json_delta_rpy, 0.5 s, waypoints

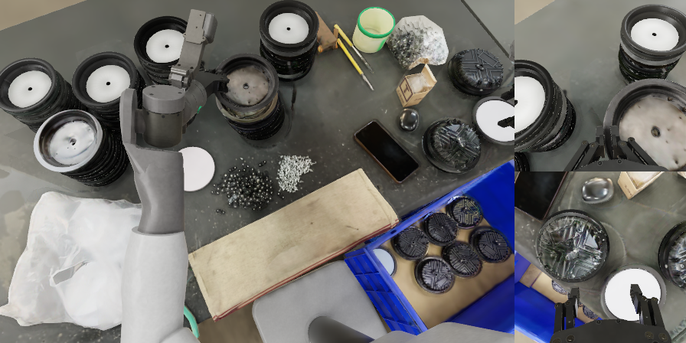R 376 -474 155, 19 20 -96, 73 -69 0, 63. L 689 71 198, 60 -49 -63, -64 -77 -1, 8. Camera 267 159 790, 30 -12 -95, -41 -91 -1

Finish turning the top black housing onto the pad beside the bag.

{"right": {"grip": 0.86}, "left": {"position": {"x": -80.1, "y": 7.8, "z": 49.3}, "rotation": {"roll": -21.8, "pitch": -25.7, "yaw": 8.9}, "grip": 0.00}}
